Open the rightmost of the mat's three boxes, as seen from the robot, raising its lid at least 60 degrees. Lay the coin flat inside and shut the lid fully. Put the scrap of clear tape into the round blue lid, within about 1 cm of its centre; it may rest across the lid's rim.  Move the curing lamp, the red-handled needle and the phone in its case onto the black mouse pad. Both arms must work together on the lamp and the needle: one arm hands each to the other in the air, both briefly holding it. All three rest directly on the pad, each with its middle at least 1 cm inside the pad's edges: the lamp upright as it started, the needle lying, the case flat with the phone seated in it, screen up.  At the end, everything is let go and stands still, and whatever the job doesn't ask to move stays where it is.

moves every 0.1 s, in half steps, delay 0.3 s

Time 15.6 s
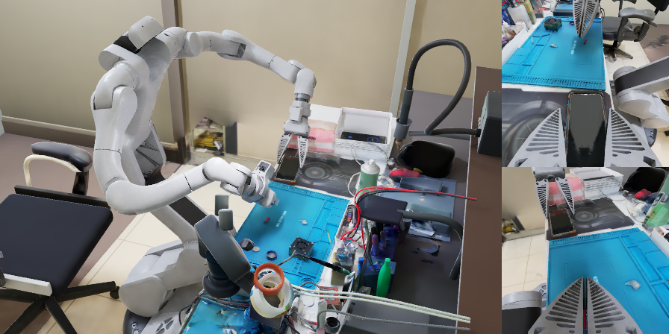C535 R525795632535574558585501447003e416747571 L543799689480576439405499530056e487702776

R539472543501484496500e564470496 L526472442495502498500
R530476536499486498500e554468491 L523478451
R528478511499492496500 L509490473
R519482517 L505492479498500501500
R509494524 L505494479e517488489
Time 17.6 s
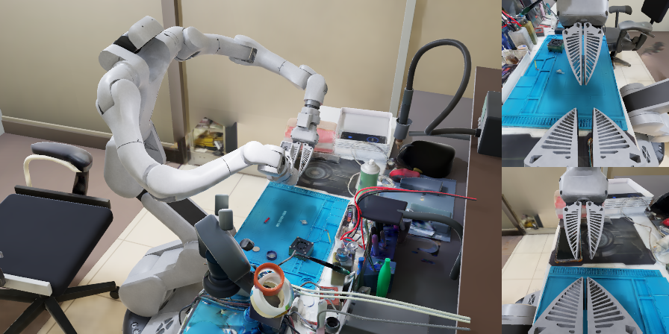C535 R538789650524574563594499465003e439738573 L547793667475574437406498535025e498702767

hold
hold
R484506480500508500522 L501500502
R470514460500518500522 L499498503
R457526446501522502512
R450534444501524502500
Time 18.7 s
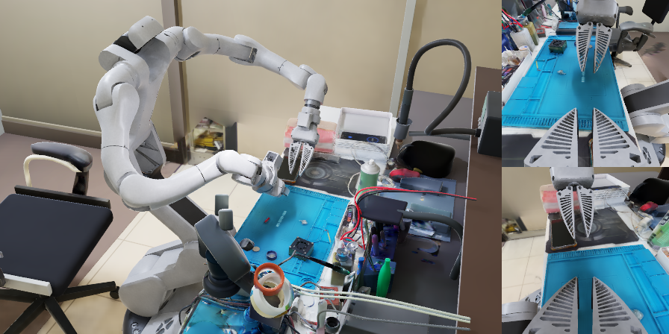C535 R529792636539573556583498445024e418742566 L545794667475573437406497534025e498702767

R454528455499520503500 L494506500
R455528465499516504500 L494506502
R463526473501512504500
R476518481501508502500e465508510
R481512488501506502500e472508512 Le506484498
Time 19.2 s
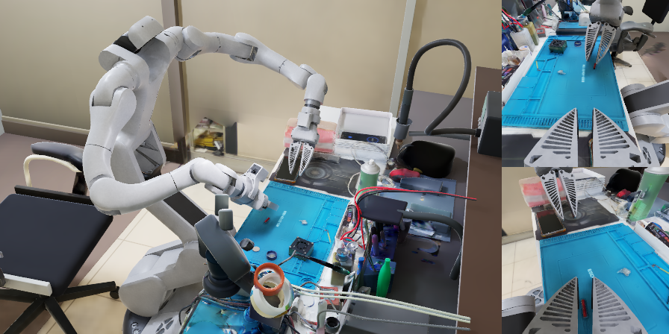C535 R520798624549573548572498430024e400743565 L547793667476574437406498535025e499700767

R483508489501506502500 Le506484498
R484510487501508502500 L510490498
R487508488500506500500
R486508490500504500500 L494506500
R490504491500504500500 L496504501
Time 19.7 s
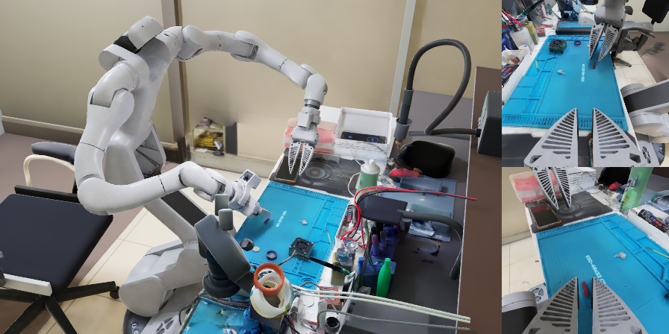C535 R516800619551573545567499426024e393744566 L548792667476574436406499534025e499698767

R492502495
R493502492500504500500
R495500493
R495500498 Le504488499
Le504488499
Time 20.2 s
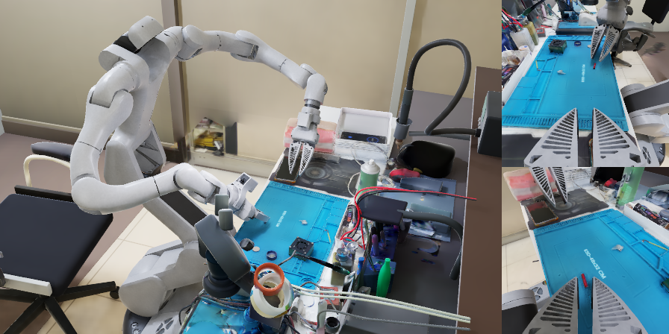C535 R514802617553574543564499423024e389744567 L547793667476574437406499534025e499698767

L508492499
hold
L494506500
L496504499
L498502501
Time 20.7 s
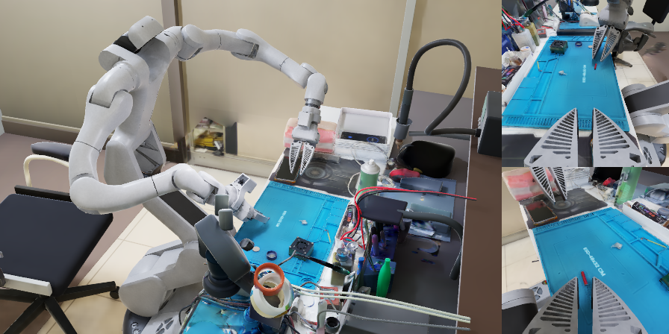C535 R513802616553574542564499423024e388744567 L548792667476574437406499534025e500697766

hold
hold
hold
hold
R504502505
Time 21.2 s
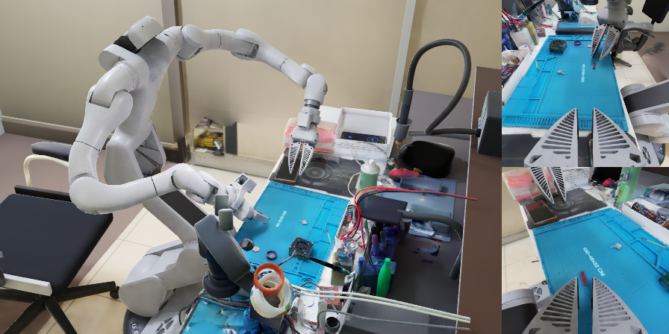C535 R513802616553574542564499423024e388744567 L547793667476574437406499534025e500696766

R506504506
R509506507
R510506505
R510508505
R508510504
R504512501
R504514499
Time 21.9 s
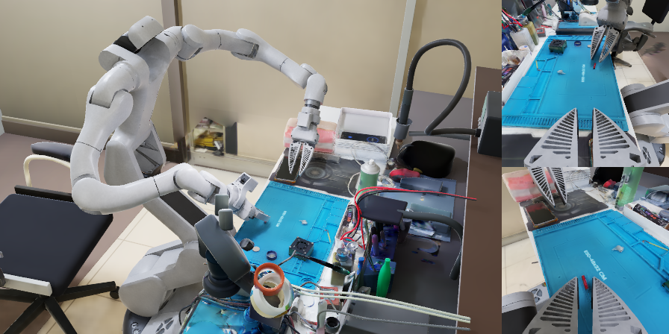C535 R515802619553573543564499423024e389745568 L547793667476574437406499534025e500696766

R502514499
R504508499
R503506501
R503506501
R502508499
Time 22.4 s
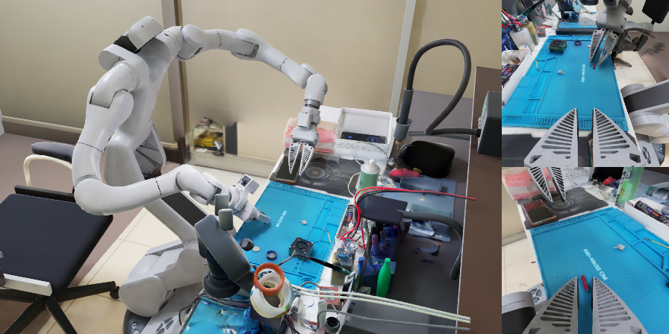C535 R515805619553573543564499423024e390745569 L547793667476574437406499534025e500696766

R502508499
R500506500
R501506502
R500508500
R500508500
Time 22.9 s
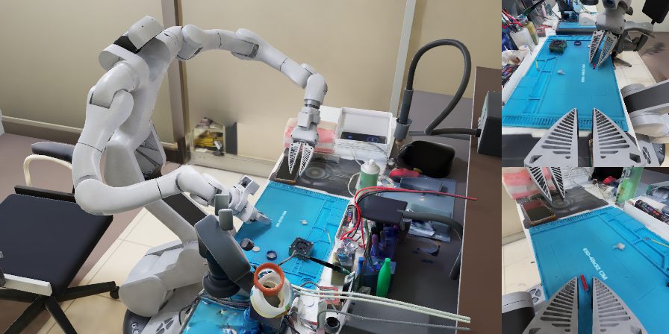C535 R516805619553573543564499423024e390746569 L547793667476574437406499534025e500696766

R500508500
R498510501
R500500500
hold
hold
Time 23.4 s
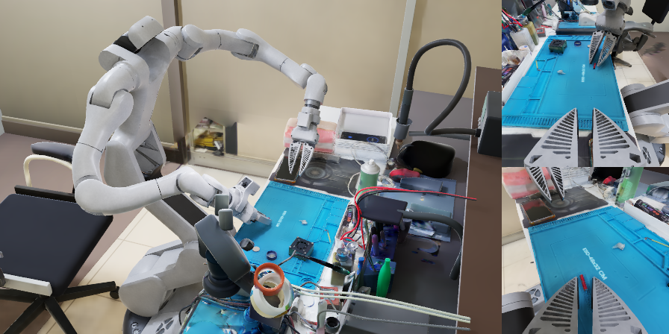C535 R516806619553573543564499423024e390746569 L547793667476574437406499534025e500696766

hold
R500502500500500500482
R500502500500500500482
R500502500500500500495
hold
hold
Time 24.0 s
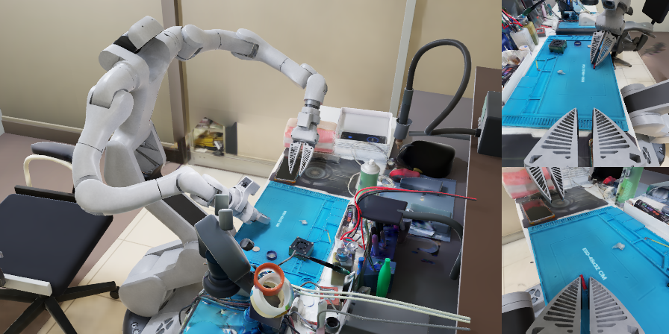C535 R516806619553573543564499423006e390746569 L547793667476574437406499534025e500696766

hold
R500502500500500500507
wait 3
R501482502
R501462504
R518452521500486500500
R533456539500474500500
R537464519499482496500
R546462521498482494500
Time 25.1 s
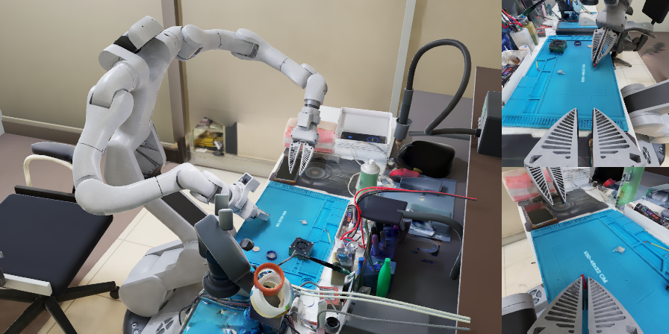C535 R516802622550573546567500426006e394745568 L547793667476574437406499534025e500696766

R542470544499474498500
R545464530499480496500
R550462531500478494500
R547466547501472497500
R544466533501480496500
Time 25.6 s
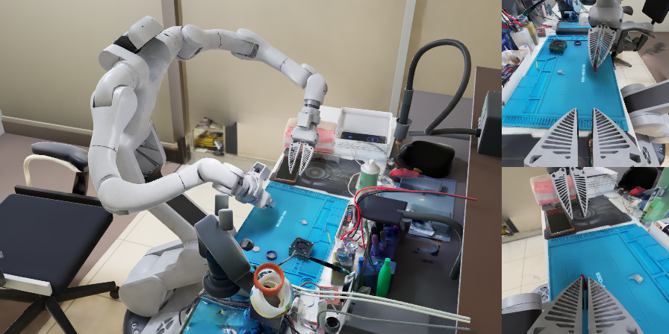C535 R523796631540574554580500441006e411743566 L547793667476574437406499534025e500696766

R543464531501482496500
R535474538499480498500
R539470537501482496500
R532474529501486496500
R522482526501492497500
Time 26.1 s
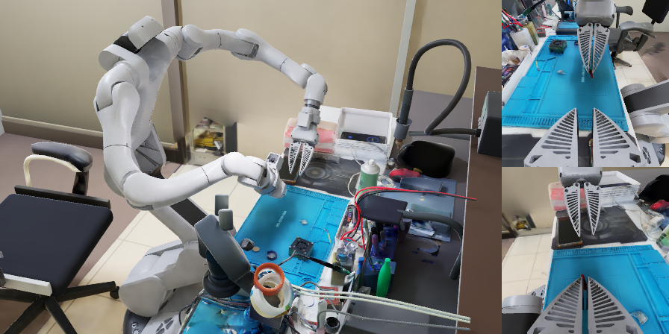C535 R531792641528574561591500458006e427740567 L547793667476574437406499534025e500696766

R517488524
R510492522
R508494516
R509498512
R508498510e514490497
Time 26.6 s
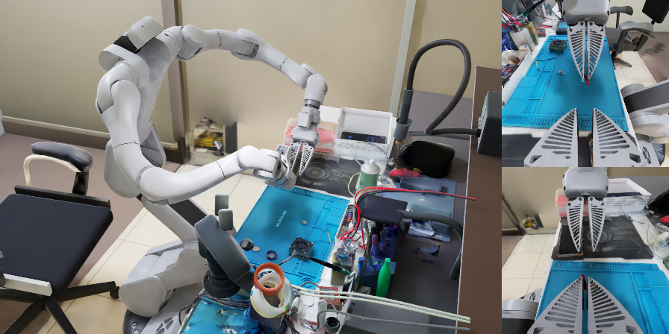C535 R535789647525573564594499465006e436739570 L547793667476574437406499534025e500696766

R508498510e513488495
R510494505
R508496505
R503498503
hold
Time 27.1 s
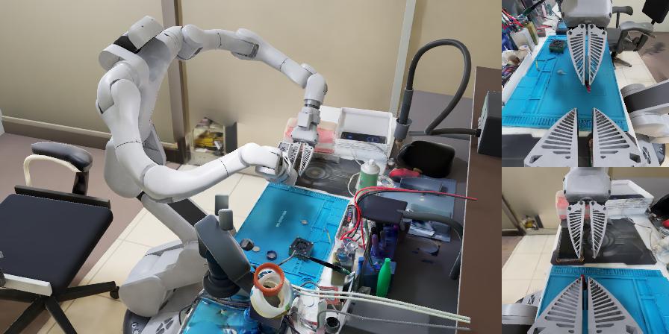C535 R537789650525573564594498465006e438738571 L547793667476574437406499534025e500696766

hold
hold
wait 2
L493500481
L488500466
L485502465
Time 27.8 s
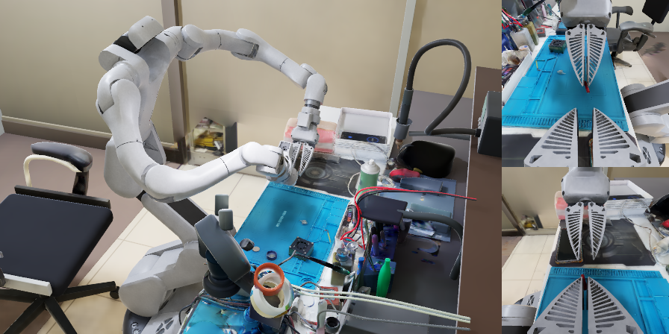C535 R537789651525573564593499464006e438738571 L547793667476574437406499534025e500697766

L488502472
L492502477
L493502481
L495502485
L495504487
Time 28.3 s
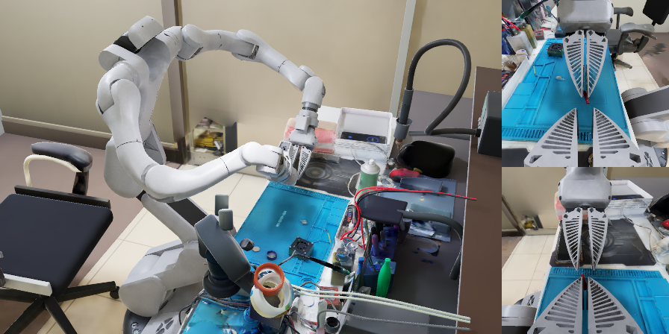C535 R537789651525573564593499464006e438738571 L544792660476573436406499534025e501697765

L497504492
L497502492
L498502490
L498504488
L497504492
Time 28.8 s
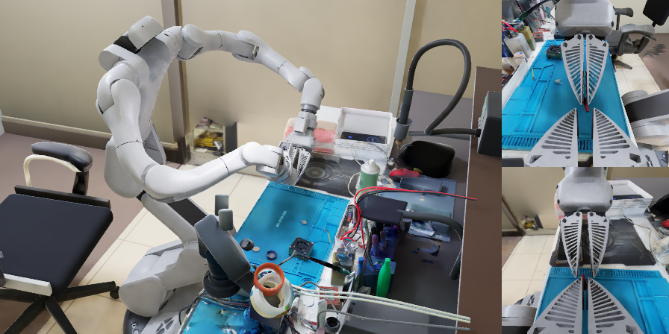C535 R537789651525573564593499464006e438738571 L543792657476573436406499534025e501698765

L499504498
hold
L502504499500500500481
L502504499500500500481
L501504502502500499494e504492499
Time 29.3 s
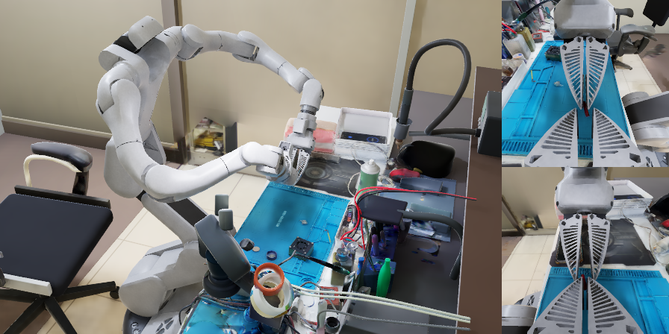C535 R537789651525573564593499464006e438738571 L542792655475573436406499534025e502698764

Le502490499
L503496501
hold
hold
hold
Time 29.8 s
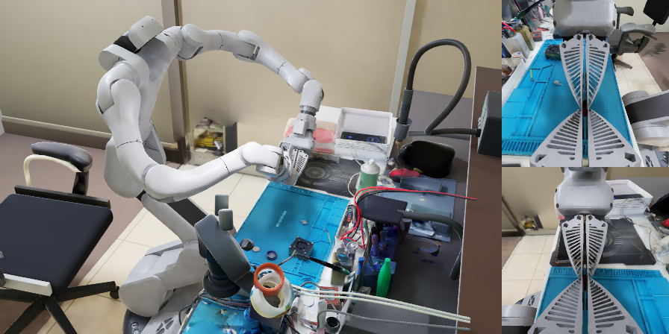C535 R537789651525573564593499464005e438738571 L542793655476574437406499535005e502697764

hold
hold
R500500500498498501520
R500500500498498501520
R501500502500500500512
hold
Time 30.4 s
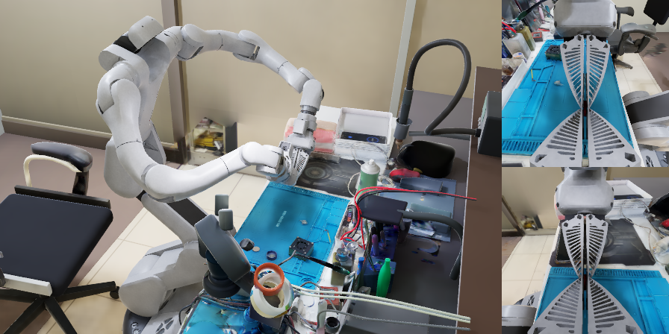C535 R537788651525573564593499465012e438738571 L543793655476574437406499534005e502697764

hold
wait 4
R489486476 L507502519
R482472451 L514502538
R489478457 L509502531
R491492465500512500540 L517512536504494499500
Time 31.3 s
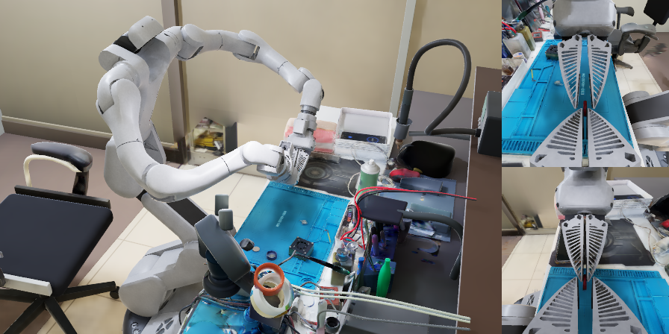C535 R537787650525573564594499465023e437737570 L543793656476574437406499534005e502697764

R493492464501522497540 L529522549510488498500
R489504457500524500540 L535526555512486498500
R487512464501522502534 L541528555511486496500
R490512467501524502522 L545530558513484495500
R490512472501526502508 L545534560515482495500
